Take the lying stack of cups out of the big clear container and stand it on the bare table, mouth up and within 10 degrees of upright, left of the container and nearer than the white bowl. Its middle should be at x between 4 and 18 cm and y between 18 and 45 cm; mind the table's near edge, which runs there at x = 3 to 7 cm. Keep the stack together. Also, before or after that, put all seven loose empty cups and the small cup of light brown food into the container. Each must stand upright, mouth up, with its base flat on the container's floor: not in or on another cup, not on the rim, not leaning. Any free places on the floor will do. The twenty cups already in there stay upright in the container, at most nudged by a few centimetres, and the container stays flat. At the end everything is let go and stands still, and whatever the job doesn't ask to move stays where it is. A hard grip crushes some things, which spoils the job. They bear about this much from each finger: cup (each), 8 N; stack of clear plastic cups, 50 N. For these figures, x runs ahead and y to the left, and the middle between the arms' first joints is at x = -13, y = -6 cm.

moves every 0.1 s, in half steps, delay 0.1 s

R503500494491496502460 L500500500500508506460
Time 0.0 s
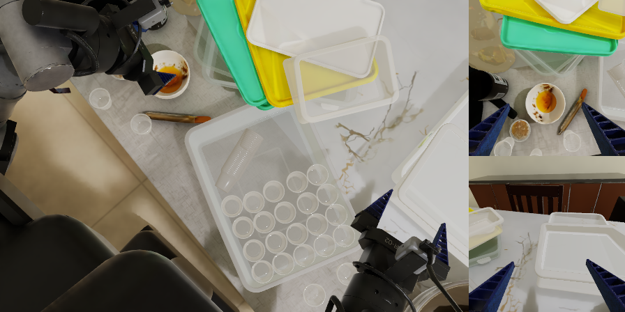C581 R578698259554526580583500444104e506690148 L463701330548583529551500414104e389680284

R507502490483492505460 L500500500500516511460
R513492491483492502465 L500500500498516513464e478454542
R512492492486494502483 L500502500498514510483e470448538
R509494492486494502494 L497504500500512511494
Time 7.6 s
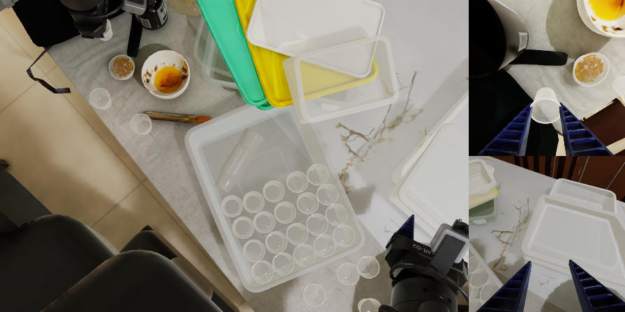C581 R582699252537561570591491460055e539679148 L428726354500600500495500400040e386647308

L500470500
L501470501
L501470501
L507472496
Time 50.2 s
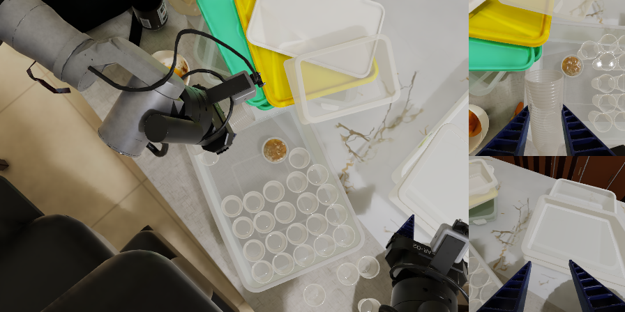C581 R582699252537561570591491460055e539679148 L495711298543589514545492411042e411634319

L491486511506516489490
L490486512506518489490
L490480512509526486490
L488486514507516490490
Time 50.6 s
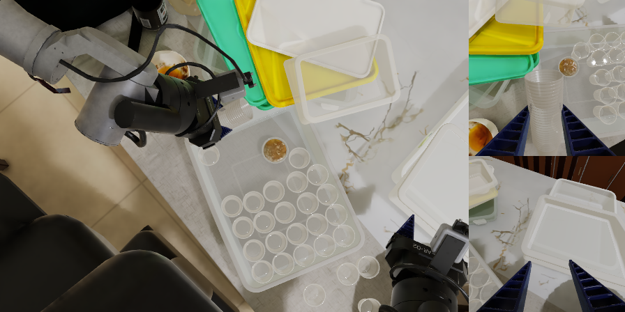C581 R582699252537561570591491460055e539679148 L494708301555583510527493404042e399628317

L490486509505518490490
L490482512506524486490
L489488515507514490490
L490490512507516490490
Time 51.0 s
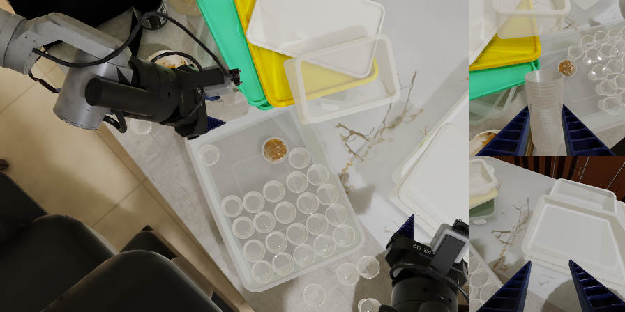C581 R582699252537561570591491460055e539679148 L492704303562578505514496401042e392622313

L490482512508526485490
L488488516505516490490
L493496510
hold
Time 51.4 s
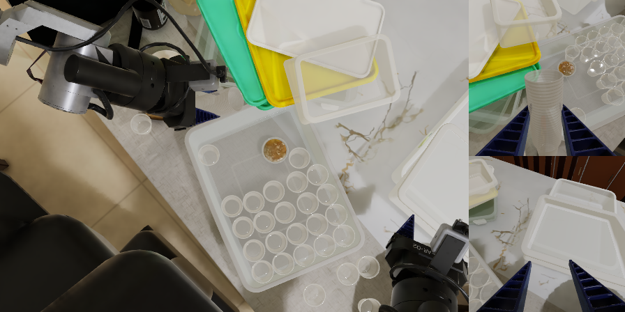C581 R582699252537561570591491460055e539679148 L490702305568573500501500400042e386616310

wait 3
L503500500e501502501
L511500500499500496490e501508501
L520500501496500487490e500514503
L525500504492500483490e497522503
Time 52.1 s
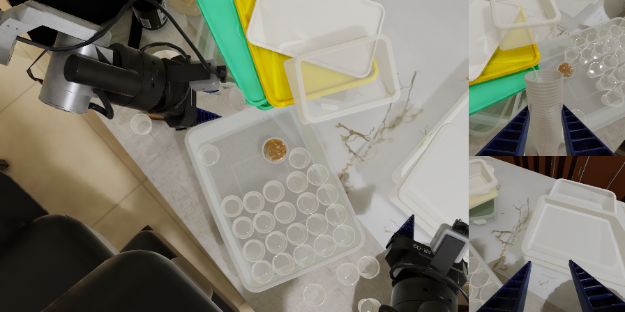C581 R582699252537561570591491460055e539679148 L492701305570571499500499400042e386617310

L527502505490500480490e496528501
L528500510490500474490e492534500
L524500511488498470490e489540497
L515500516488496470490e485544492
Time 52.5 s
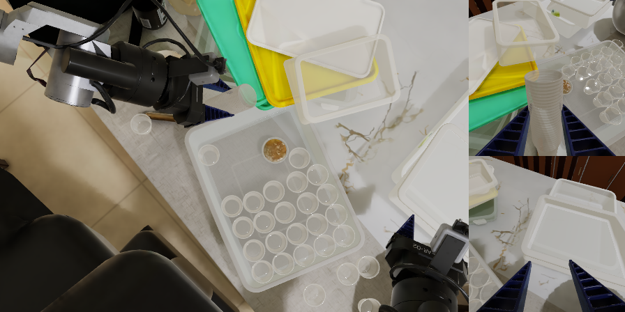C581 R582699252537561570591491460055e539679148 L498701306582557494498492400042e385623310

L503502519488496470490e479546486
L489502524490494468490e474546481
L472504523490494468490e468546475
L455506525491494470490e465542467
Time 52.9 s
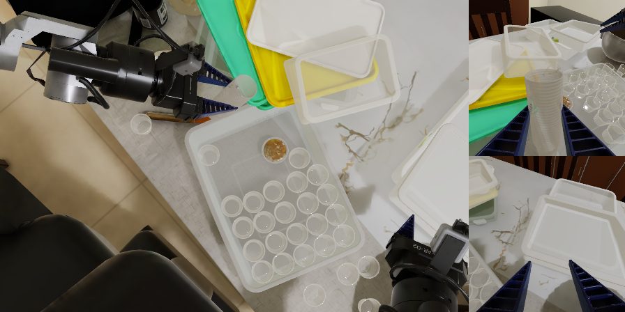C581 R582699252537561570591491460055e539679148 L498699309593535492497486401042e380632307

L440508523494492473490e460536463
L426510520495492477490e458530457
L415510513497492479490e457524453
L408512509498492483490e460518450
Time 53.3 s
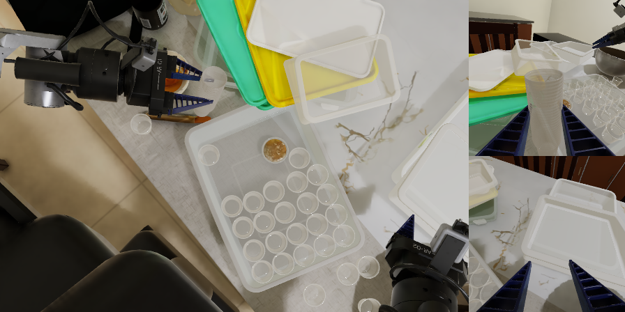C581 R582699252537561570591491460055e539679148 L486700312599515495497482402042e373639299

L405512500499494487490e461512452
L410510496499494490490e466504455
L415508494502494493490e471500459
L430506491502496496490e476498465
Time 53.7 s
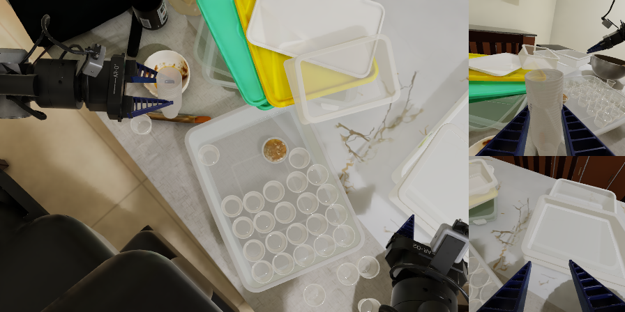C581 R582699252537561570591491460055e539679148 L468701311600505498499482402042e366641290

L447504492e484498474
L469502496e491500484
L487502501e497502494
hold
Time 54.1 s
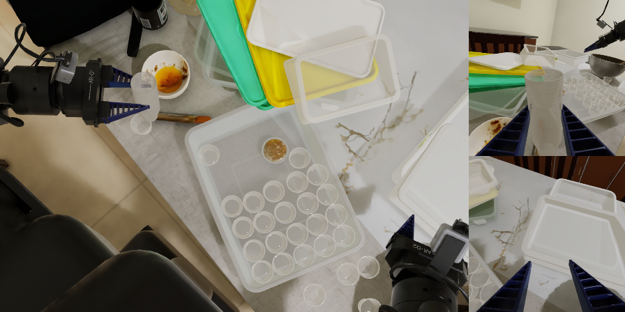C581 R582699252537561570591491460055e539679148 L459701310600504499500483402042e362641285

hold
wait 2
L487508512502492496490e496514487
L452526542510472491490e490538463
L407552570519450491490e487560436
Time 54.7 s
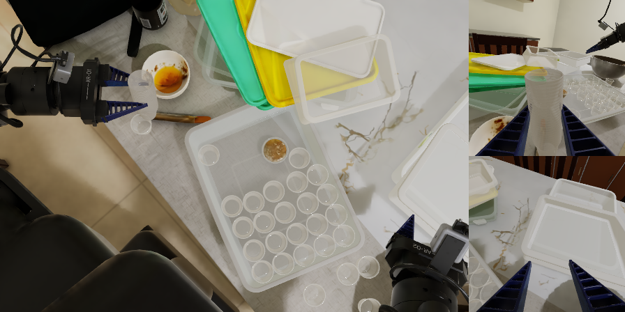C581 R582699252537561570591491460055e539679148 L456702312600501505505485401042e362643282

L373570568521438497490e489566420
L369572547520440501490e495560421
L404552520514460503490e499540446
L459524505506484503490e501516477
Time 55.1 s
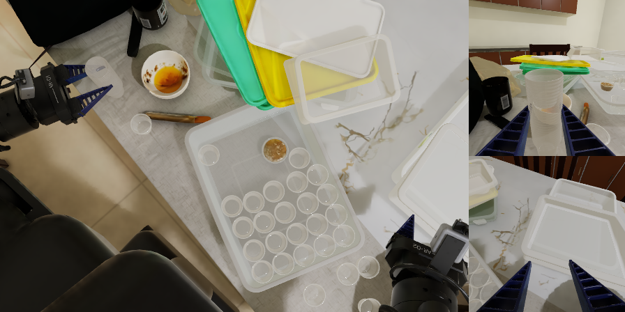C581 R582699252537561570591491460055e539679148 L434714323591495542542498409042e360655269

L490504504
hold
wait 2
L500512500500500500506
L499522499
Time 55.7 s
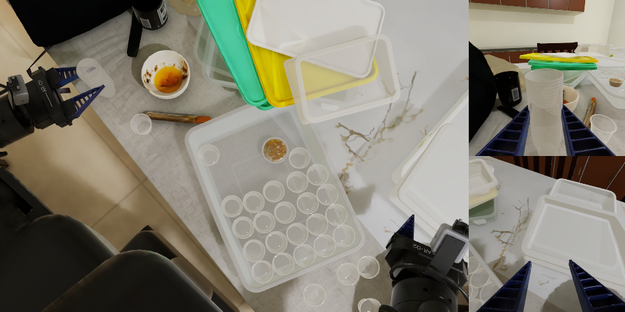C581 R582699252537561570591491460055e539679148 L431716324589495545546500411042e360657267

L501520499
L500514500
L501510499
L501510499
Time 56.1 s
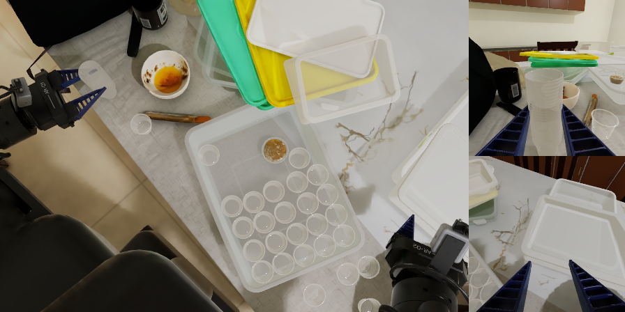C581 R582699252537561570591491460055e539679148 L430719324589494546546500411042e362660267

L500508500499500501533
L499508499499500501533
L499504499499500501522
L500502497500500500505
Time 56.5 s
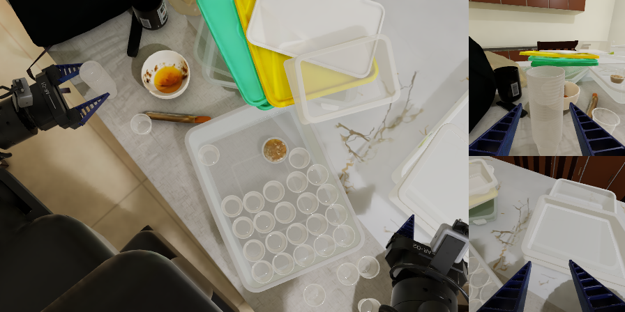C581 R582699252537561570591491460055e539679148 L430720324589494546546500411071e362661267

hold
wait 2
L493494495
L483486491
L478482491
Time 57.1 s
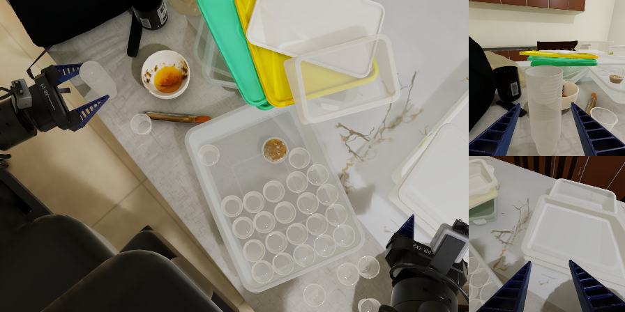C581 R582699252537561570591491460055e539679148 L430719323589494545546500411073e362660266

L483486494
L486484494e489484483
L483478494e487480480
L479478492
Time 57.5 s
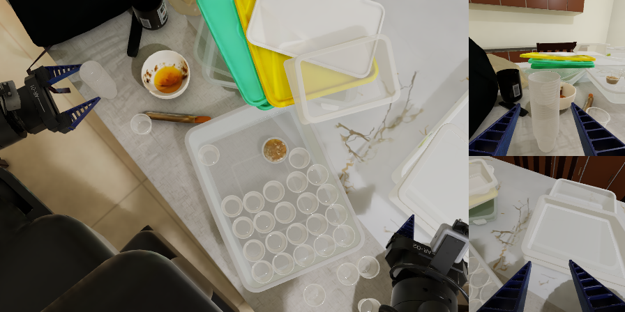C581 R582699252537561570591491460055e539679148 L426716322589494545545500411073e360657265

L481478491
L483476491
L482476492
L482478492
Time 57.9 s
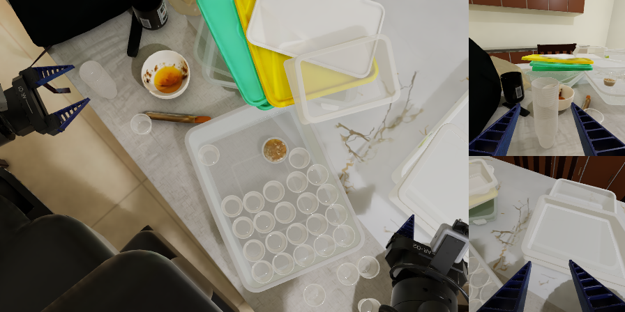C581 R582699252537561570591491460055e539679148 L422712320589494545546500411073e357652263

L492480488497500508495
L505480485492500515495
L509478481491500517492e481432485
L509478478492500515492e486434485
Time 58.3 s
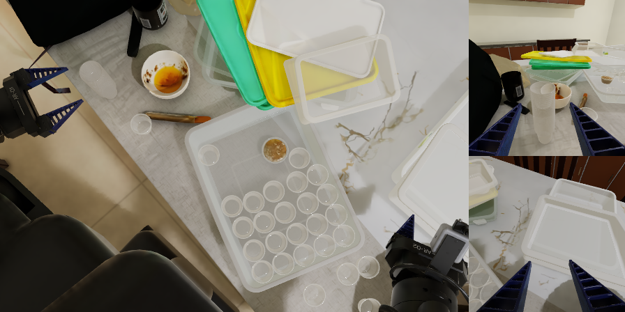C581 R582699252537561570591491460055e539679148 L421708317589503546546500411069e354643262

L506484486495500510492
L508486488495500510492
L508482485494500514494
L509478481491500517500
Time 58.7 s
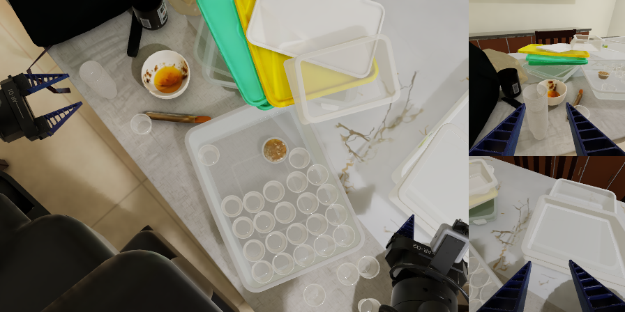C581 R582699252537561570591491460055e539679148 L423705314588512545546501411058e353632261

L509480481491500517500
L506486486494500508500
L506486486494500508500
L506484483492500515500
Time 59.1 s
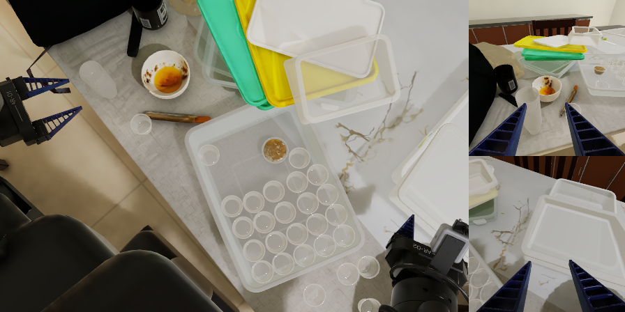C581 R582699252537561570591491460055e539679148 L424701311587523545546500411057e353620261

L511480479491500517500
L511478479491500517500
L506486486494500511500
L506486486494500511500
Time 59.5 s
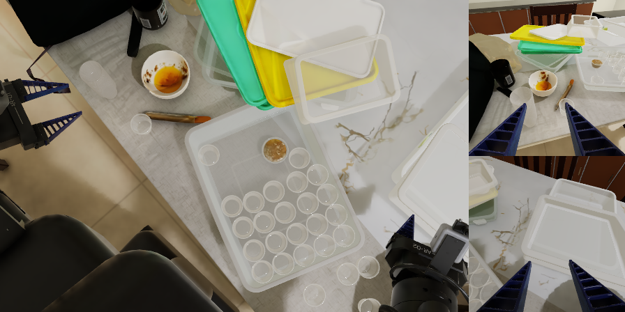C581 R582699252537561570591491460055e539679148 L426698307583535543546500411057e356607261

L506484483494500514500
L509478481492500515500
L508480482491500517500
L506486489494500511500
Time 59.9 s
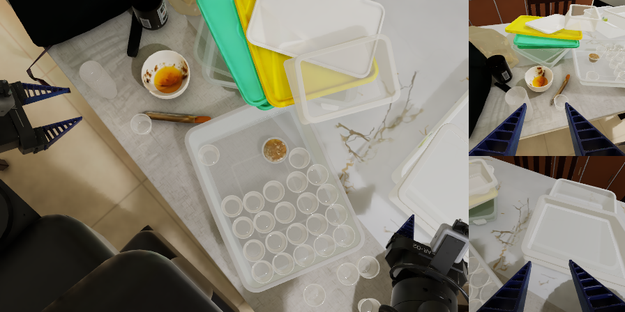C581 R582699252537561570591491460055e539679148 L427695304579545541546500411057e359598259

L503494494
hold
hold
hold
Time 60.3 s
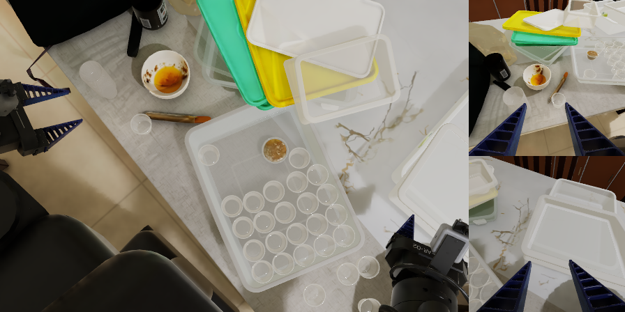C581 R582699252537561570591491460055e539679148 L428693303578548540546500411057e361594258

L500502500e499502501
L504510502496498498500e494510503
L510520505490496498500e490518504
L515528508486494499500e487526507
L521534508482494498500e484534509
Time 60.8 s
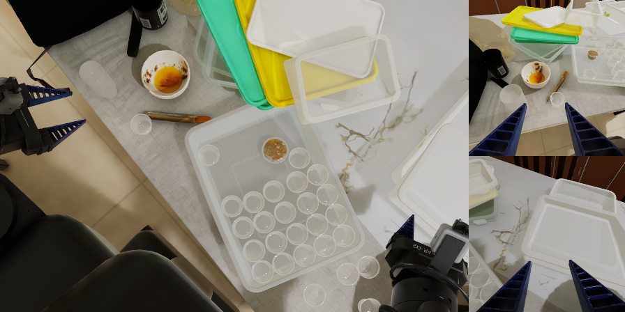C581 R582699252537561570591491460055e539679148 L429697303577550540548496412057e360597258

L530538505478492496500e482544513
L535544506476492498500e484550518
L541546503475492499500e483554523
L547546500472492499500e486558526
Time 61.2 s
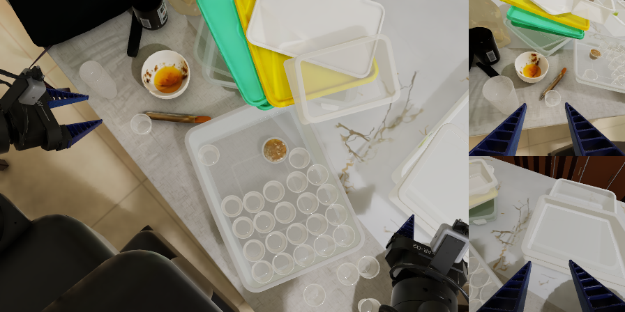C581 R582699252537561570591491460055e539679148 L433704304575555536553483417057e357604260

L550546498469492502500e490560531
L553544495467494503500e494562538
L556540492469494504500e501562543
L550538492470496509500e505560544
